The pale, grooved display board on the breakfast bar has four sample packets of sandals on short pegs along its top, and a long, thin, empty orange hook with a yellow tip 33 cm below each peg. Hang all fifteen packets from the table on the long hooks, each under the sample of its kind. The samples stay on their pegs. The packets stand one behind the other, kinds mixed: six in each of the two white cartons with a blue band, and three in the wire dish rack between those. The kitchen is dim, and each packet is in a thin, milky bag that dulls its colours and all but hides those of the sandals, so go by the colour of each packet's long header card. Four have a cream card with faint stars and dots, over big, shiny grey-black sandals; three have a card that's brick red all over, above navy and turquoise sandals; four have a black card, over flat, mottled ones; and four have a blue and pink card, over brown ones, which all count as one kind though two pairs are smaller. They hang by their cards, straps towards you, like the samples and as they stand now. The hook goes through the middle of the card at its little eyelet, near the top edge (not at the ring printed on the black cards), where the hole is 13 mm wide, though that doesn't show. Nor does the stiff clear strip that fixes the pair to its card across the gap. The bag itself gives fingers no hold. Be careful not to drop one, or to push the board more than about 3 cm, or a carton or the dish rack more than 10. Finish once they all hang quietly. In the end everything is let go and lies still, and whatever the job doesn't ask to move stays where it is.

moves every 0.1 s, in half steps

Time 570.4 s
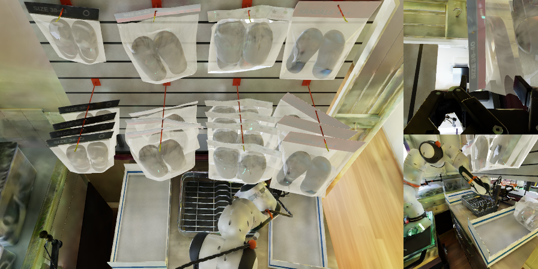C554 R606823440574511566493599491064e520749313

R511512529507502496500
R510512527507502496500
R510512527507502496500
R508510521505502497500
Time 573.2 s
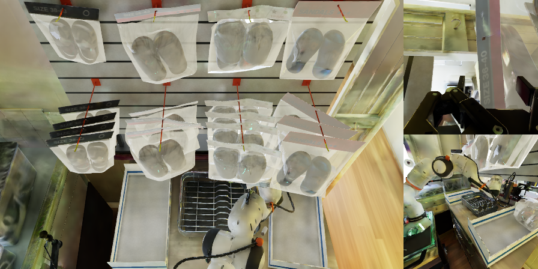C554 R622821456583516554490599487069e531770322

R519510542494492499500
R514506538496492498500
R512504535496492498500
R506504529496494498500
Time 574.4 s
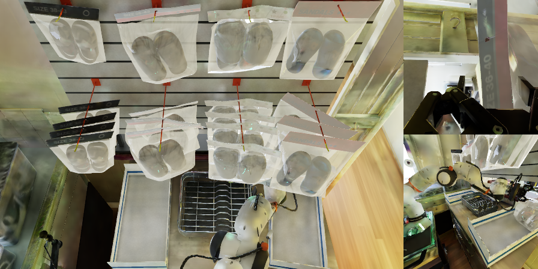C554 R629822462582515554490599487069e537783324

R488502515494492499500
R487502513494494499500
R490504511496496498500
R493504507
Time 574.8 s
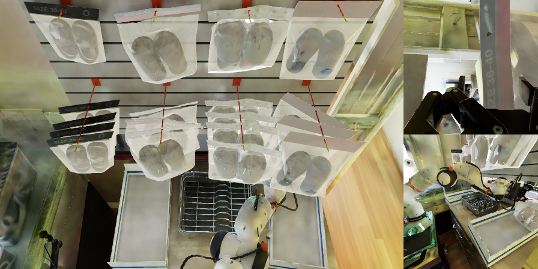C554 R628822463581516556491598485069e537784324

R496504505
hold
hold
hold
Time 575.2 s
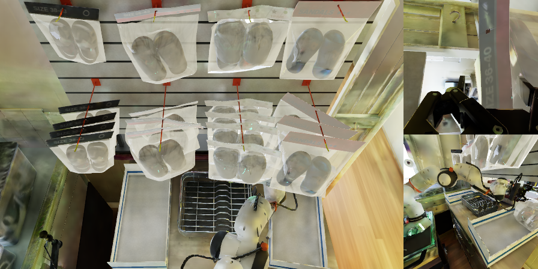C554 R628823464581516556491598485069e537785325

hold
hold
hold
R499500498500500500460
R499500498500500500460
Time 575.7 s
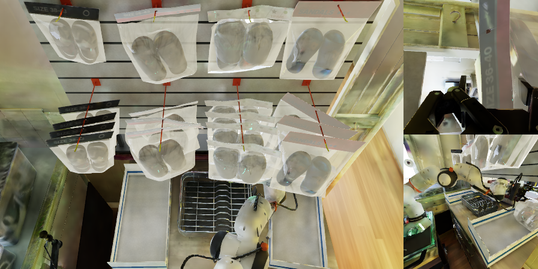C554 R628823464581516556491598485061e537785325

R499500498500500500460
R499500498500500500460
R499500498500500500460
R499498498500500500460
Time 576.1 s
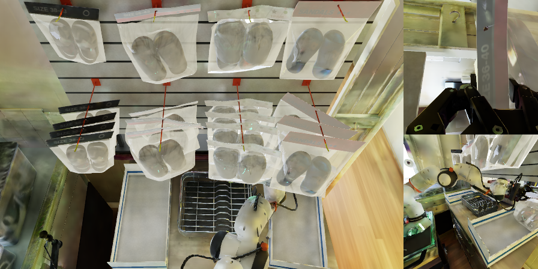C554 R628823464581516556491598485040e537785325

R499498498500500500460
R499498498500500500460
hold
hold
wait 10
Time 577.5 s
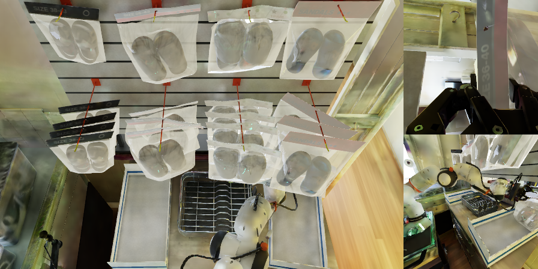C554 R628823464581516556491598485040e537784325

hold
hold
hold
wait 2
R501486490
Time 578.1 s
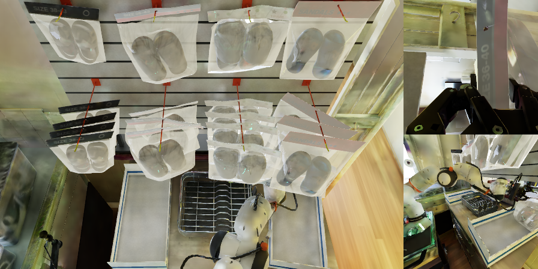C554 R628823463581516556491598485040e537783324

R500472481
R501452460503500498490
R500436443505502497490
R500428417512506493490
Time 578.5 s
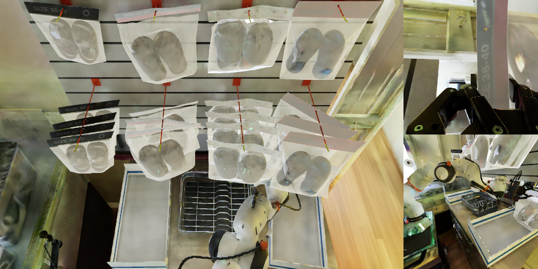C554 R629817459581513557492599488040e535775323

R497428398519510488490
R496438387518512487490
R495448383513512487490
R497456386509510487490
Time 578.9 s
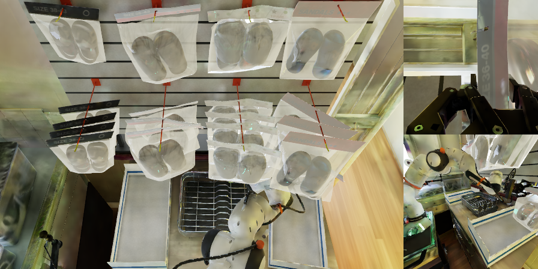C554 R629809446583505555495600498040e528759317

R499462385505508490490
R500466387503508489490
R500466387501506490490
R500472413498506489490
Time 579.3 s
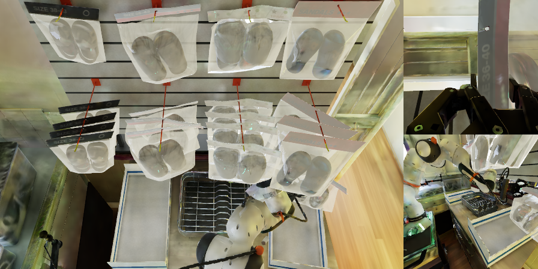C554 R629805431585504553495600501040e525747310

R499472416498504489490
R499470416498504489490
R499468408498502489490
R501468426498502489490
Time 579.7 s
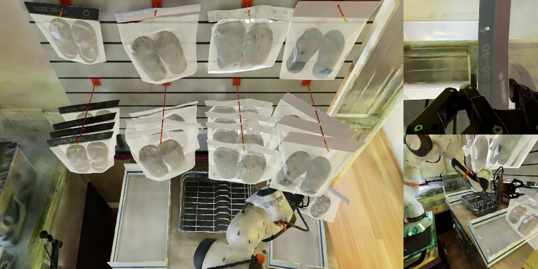C554 R628804418585505552494600501040e522740302

R502464423500502488490
R502462421499502487490
R504460412499502487490
R506462430499502487490
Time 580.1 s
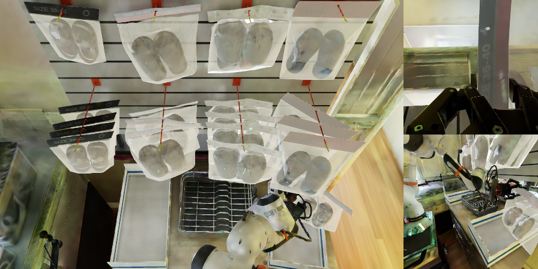C554 R627803406586505551494600501040e521733294

R508458426499502487490
R508456422499502487490
R510454414498502485490
R511456432498502485490
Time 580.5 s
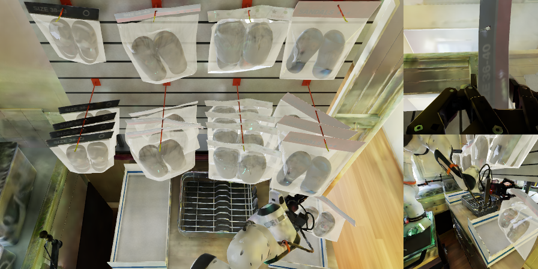C554 R627801395586505551493600501040e519729286

R514452428498504485490
R515450422498504485490
R517446414498502485490
R518450434499502484490
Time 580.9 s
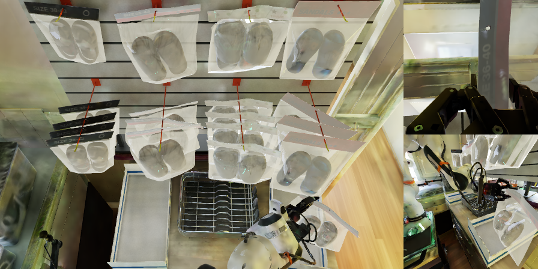C554 R626800383586506550493600500040e517725276

R519432425499502484490
R516420419500502486490
R512392424499502487490
R507366432499502487490
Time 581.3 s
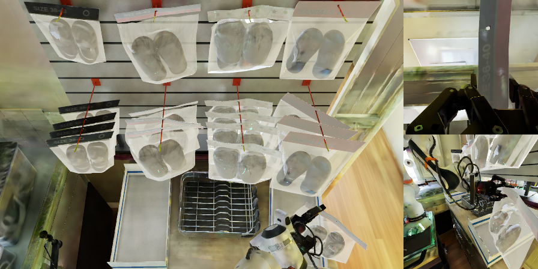C554 R628794370587504549494600502040e515722265

R503338456497500488490
R502320473496498486490
R504356488494498487490
R503354498494500487490
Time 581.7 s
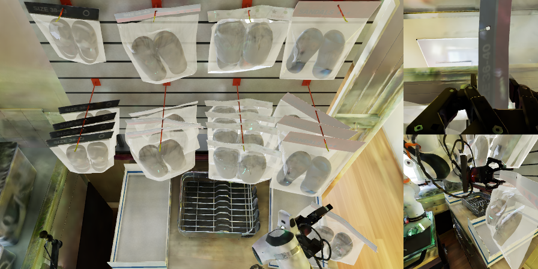C554 R627776364587503550495600503040e511720251

R502352503494502490490
R489344512494500490490
R474338514495496489490
R481372514494496487490
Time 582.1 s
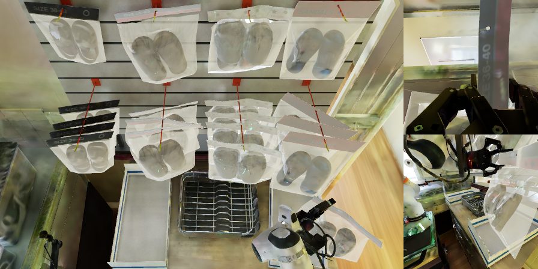C554 R623760363586503551495600503040e508720244

R493408511494500487490
R506440510493502488490
R513456513494504490490
R514460515494502490490
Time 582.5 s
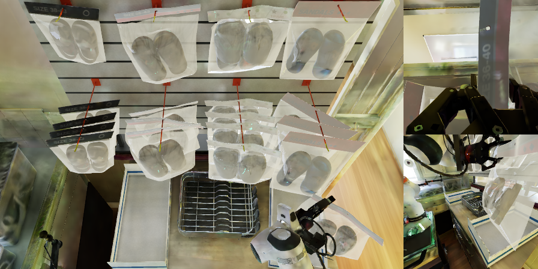C554 R621756363585502552495600503040e506721241

R514460515494502490490
R516462514494502490490
R513472513496502493490
R512488511
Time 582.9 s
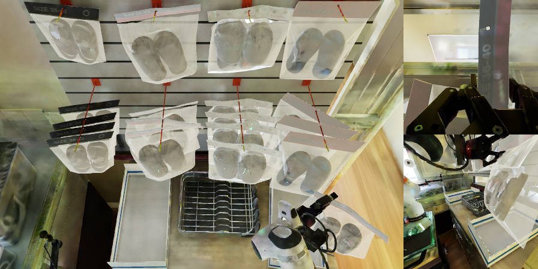C554 R622750364586500551500600501040e506720242

R508500509
R506504506
R501504502
hold
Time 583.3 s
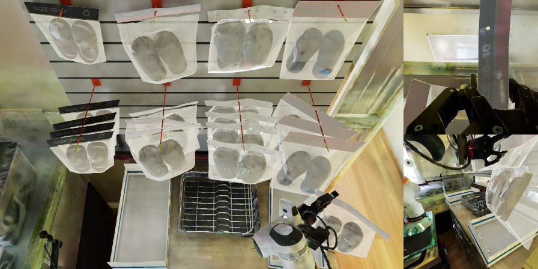C554 R623751365586500551500600500040e506720243

R498500497
R498498497
R498498497
R498498497
R498498497
R498498497
R498498497
R498498497
R468476499500496500490
R439454500500492500490
R414448502499490498490
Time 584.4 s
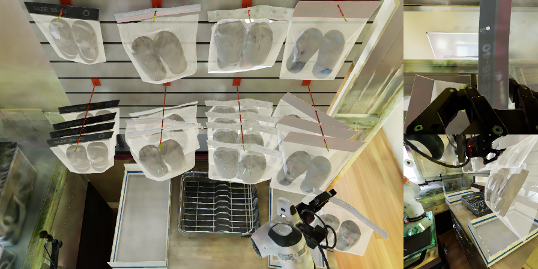C554 R619747366585501553499600501040e505721241

R403454499499490498490
R404470494498490497490
R403486492496490498490
R402494490496490498490
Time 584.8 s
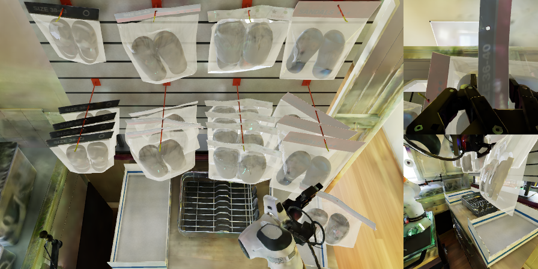C554 R605740368581500559499600501040e500722234

R400496492497490499490
R425500490497494499490
R427500489496494498490
R424500491496494498490
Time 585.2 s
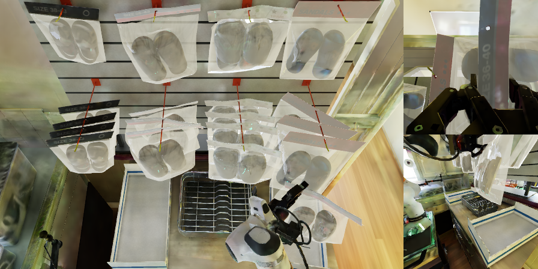C554 R592738369577500563499600501040e496724228

R413498493496492498490
R431500491498494497490
R428500491499494498490
R425500490499494498490
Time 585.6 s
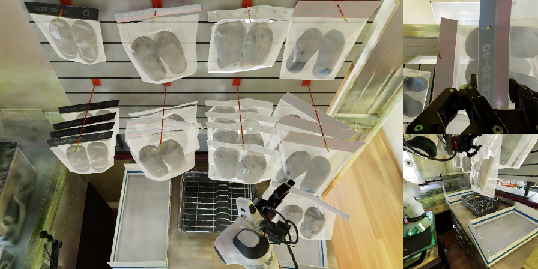C554 R580737370574500567499600501040e493726223

R413498493497492499490
R432500493496494498490
R431498491498494497490
R428500491498494497490
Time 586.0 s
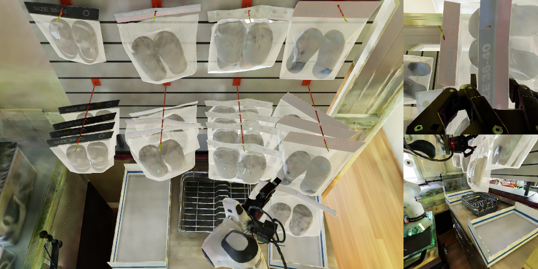C554 R568735370571500571499600501040e489728219

R417498495497492499490
R433500495497494499490
R432500493499494498490
R427500493498494497490
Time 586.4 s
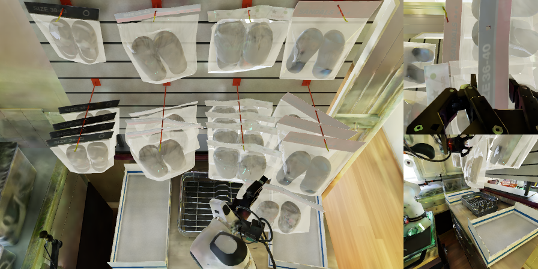C554 R556733371567500574499600501040e486730216

R417500495497492499490
R433500495497494499490
R431500496499492498490
R427500496499492498490
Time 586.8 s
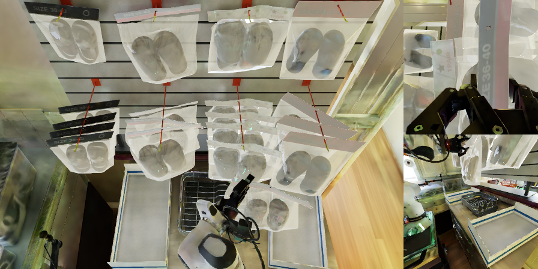C554 R545731372563499577499600501040e484733212

R416500498497490499490
R433502499497494499490
R432500497496494498490
R430500497498494497490
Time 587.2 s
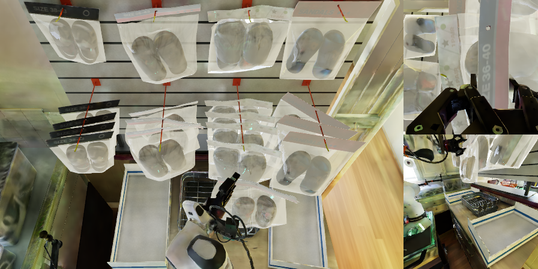C554 R532729373559500581499600501040e483735210

R419498499499492498490
R439502496
R439500496499496498490
R437500497497498499490
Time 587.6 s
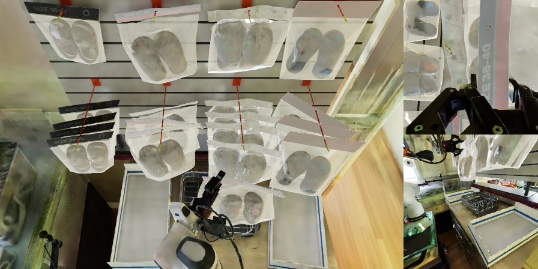C554 R520727374553499585499600501040e483736207

R426498499497496499490
R444500497
R442498498498498497490
R438496499498498497490
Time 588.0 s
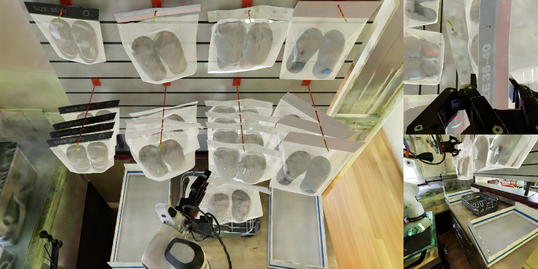C554 R508727374549500587499600501040e484737206

R426492502498498497490
R442492501
R440490502501500497490
R437490504499498498490
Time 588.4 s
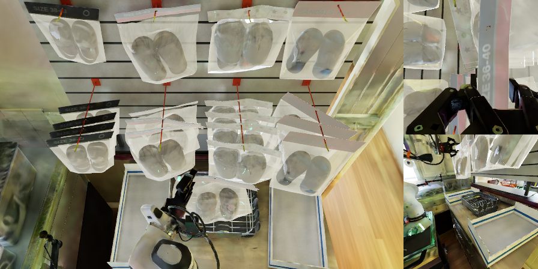C554 R496725374545499589500600501040e486737205

R426490506499498498490
R443492507
R441492511496500498490
R436494514496498498490
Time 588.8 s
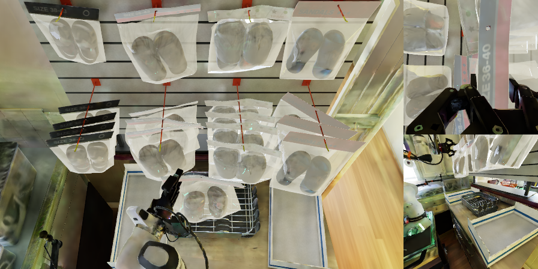C554 R485723374542498591500600502040e486737205

R423492517496496498490
R440494517
R437494516497498499490
R432494516497498499490
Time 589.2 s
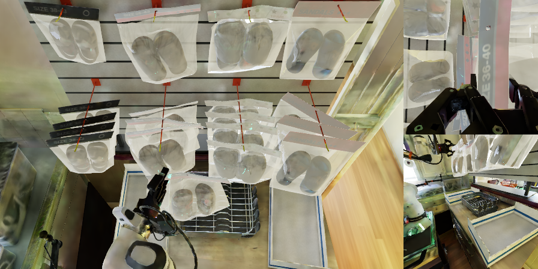C554 R473722374538498593501600502040e487736206

R426494518
R441494515497500499490
R448494516497500499490
R457496515
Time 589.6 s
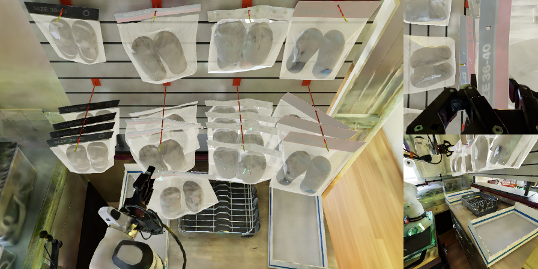C554 R462721375534498594501600502040e487734209

R462496514496502500490
R466498514
R472498513496502498490
R481500512
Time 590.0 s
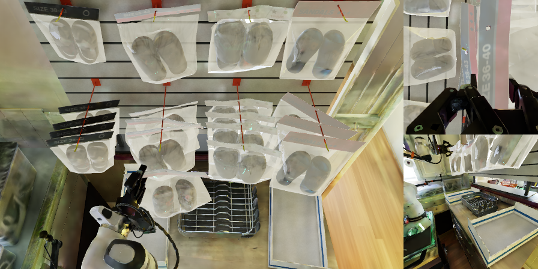C554 R456720376532498595501600502040e487733211

R486500511
R487500510
R487500510497504499490
R489500509
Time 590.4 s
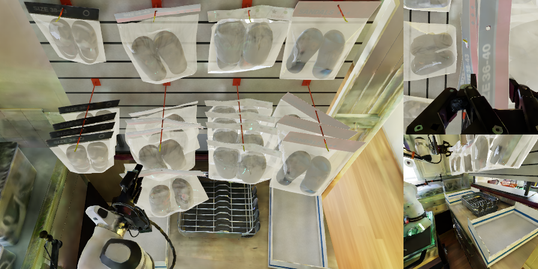C554 R453719376531498595502600502040e487732212

R494502509
R501502509497506499490
R505504508497506499490
R507504507497506499490
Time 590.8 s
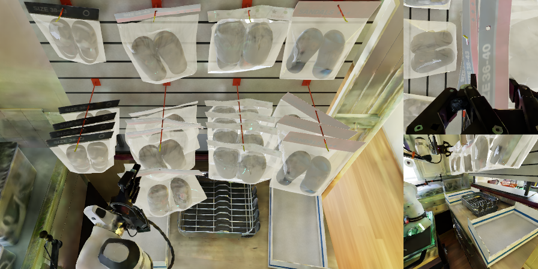C554 R451719376531498595502600502040e487732213

R509502506497506499490
R509502506497506499490
R506502506
R503502505
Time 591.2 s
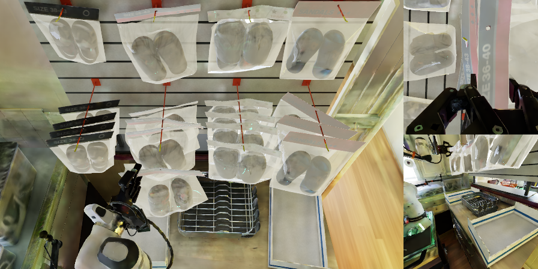C554 R452720377533499594502600501040e487731214

R502502503
hold
hold
hold
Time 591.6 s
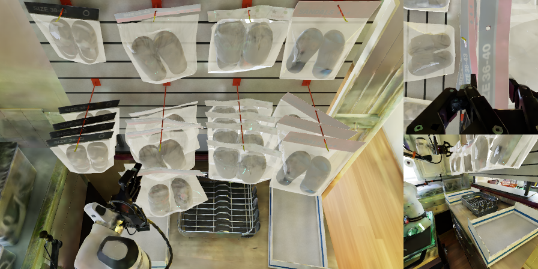C554 R452720377533499594502600500040e488731215

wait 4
R498482508
R494466518
R491448534
R487438548
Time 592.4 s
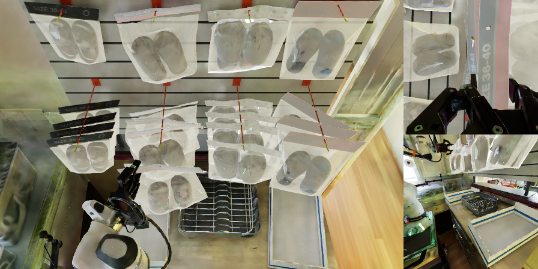C554 R452715378533498594503600501040e488730216

R491454550
R496470547
R499486540
R501490532
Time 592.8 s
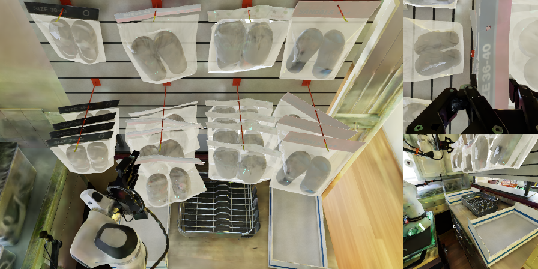C554 R451710384533500594502600500040e488727222

R500492523
R500492514
R499494510
R500494507
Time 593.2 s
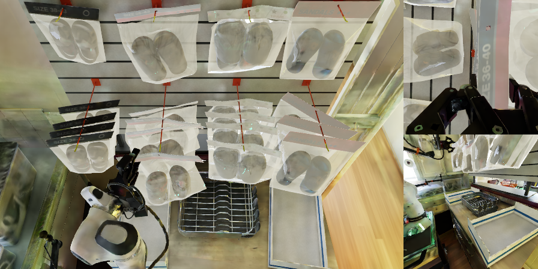C554 R451710385533500594501600499040e488726224

R500496507
R500496507
R500496507
R499496506
R498496504
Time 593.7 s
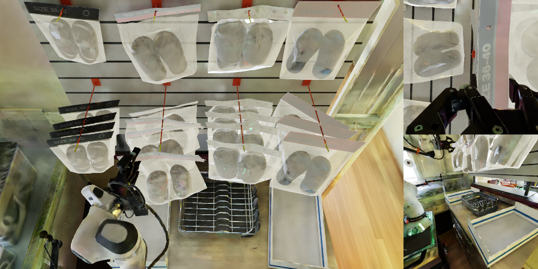C554 R452710386534500594502600500040e488726224

R497498502
hold
hold
R500500504
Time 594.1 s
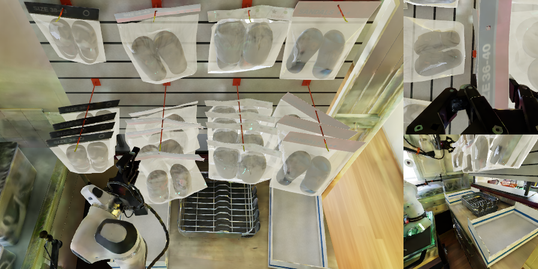C554 R451709386534499594503600500040e488726224

R501500509
R502502515
R503502520
R501502516
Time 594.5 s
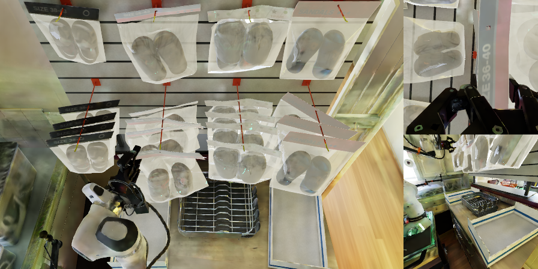C554 R452709388534499594504600500040e487726225

R499502517
R497502518
R496502517
R494506518501498506490
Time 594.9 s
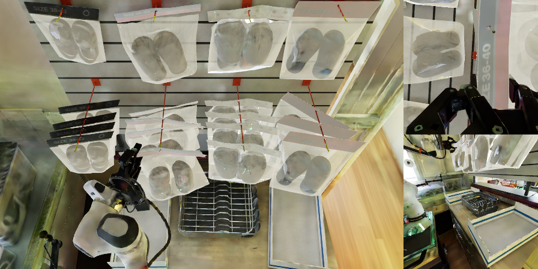C554 R453710390534499594504600499040e487725228

R494508518501498506490
R495508515
R495506510
R494504506
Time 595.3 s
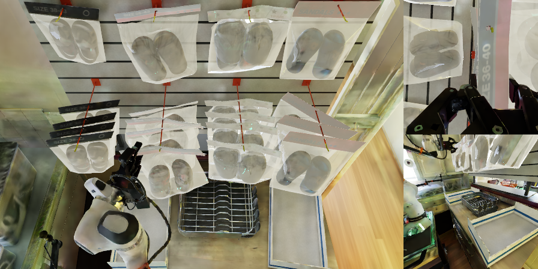C554 R452711392534500594504600499040e487725229

R495502503
hold
hold
hold
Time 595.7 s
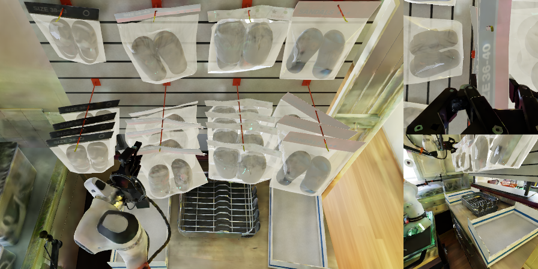C554 R452711392534499594503600500040e487724230

hold
hold
hold
hold
